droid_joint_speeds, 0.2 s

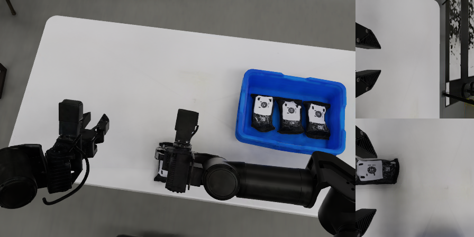R joints -63 -26 89 -118 -129 -3 -90, 360 25 145, 34 1 -94, -2 -100 -2, 83. L joints -24 87 -50 -142 101 10 56, 411 268 209, 70 1 -71, 1 -100 0, 36. Camera 145 2 1110, 31 5 -95, 14 -99 0

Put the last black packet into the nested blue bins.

[-0.45, 0.45, 0.64, -0.01, -0.18, -0.75, 0.01, 0.19, 0.00, 0.00, 0.00, 0.00, 0.00, 0.00, 0.00, 0.65]
